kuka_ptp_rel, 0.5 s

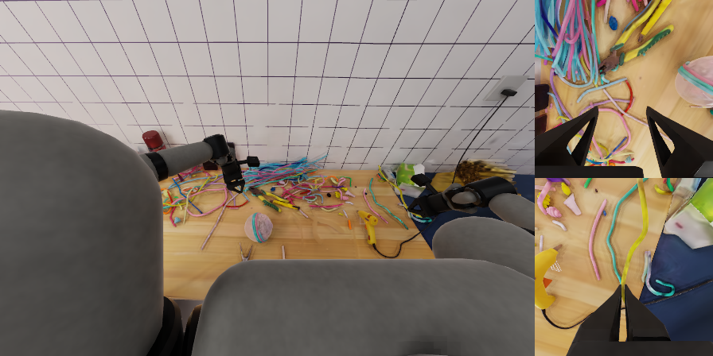R joints 22 75 24 -107 42 52 -33, 432 -487 81, 38 11 -92, 26 -96 -1, 4. L joints -46 44 -56 -95 3 47 -55, 531 181 118, 7 -17 -98, -95 -30 -1, 74. Torso joints 665. Base. Camera 63 60 631, 70 0 -71, 0 -100 -1

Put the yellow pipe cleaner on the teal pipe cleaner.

R: PTP_REL {A1 -4.72, A2 -5.35, A3 -10.27, A4 8.35, A5 -5.93, A6 -5.54, A7 0.63}
R: GRIP(0.0)
L: PTP_REL {A1 -2.97, A2 -7.94, A3 -5.89, A4 7.88, A5 -12.68, A6 -12.14, A7 -6.85}
L: GRIP(75.0)
